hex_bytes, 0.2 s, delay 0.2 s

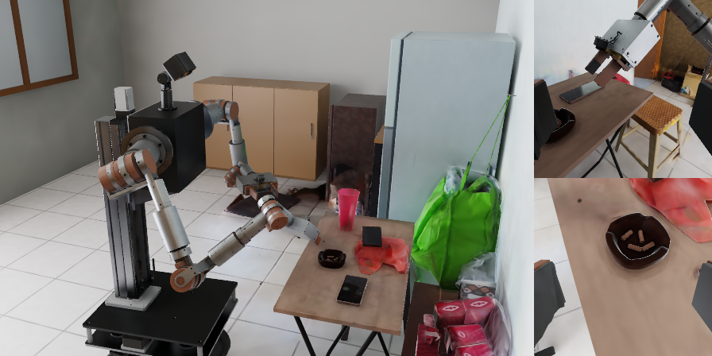R 141 798 1593, 50 67 55, 75 -1 -66, 72. L -4 723 1799, 35 8 -93, -94 1 -35, 72. Base. Head 0 54. Camera 941, 0 34 94, 100 0 0

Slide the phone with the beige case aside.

80080080080080080001780080080080080080000387D7FF80B800800
